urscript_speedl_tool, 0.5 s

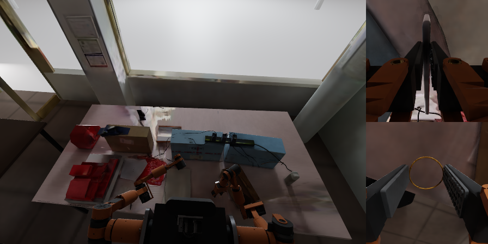R 243 1236 385, -1 100 -1, 96 1 29, 42. L -53 1354 679, -1 96 28, -50 24 -83, 7. Camera 1419, 0 75 66, 100 1 0

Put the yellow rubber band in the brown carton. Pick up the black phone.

speedl(in_tool([-0.042, 0.269, -0.001, 0.00, 0.02, -0.10]), a=5) # right
rq_move(154) # right
speedl(in_tool([0.002, 0.016, -0.153, 0.00, 0.00, 0.00]), a=5) # left
rq_move(255) # left
